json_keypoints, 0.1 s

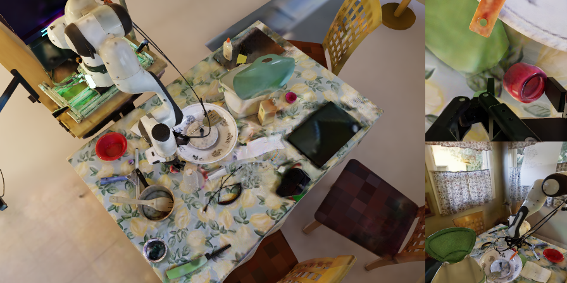R 573 -103 36, 2 0 -100, 93 36 2, 61. Camera 1058 -374 1369, -29 33 -90, 75 66 0
{"arm": {"points": [570.9, -103.6, 156.1, 535.0, -117.8, 35.4, 610.7, -88.8, 36.7]}}

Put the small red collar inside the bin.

{"arm": {"points": [566.7, -105.7, 148.1, 531.4, -118.3, 28.1, 601.8, -91.9, 28.2]}}
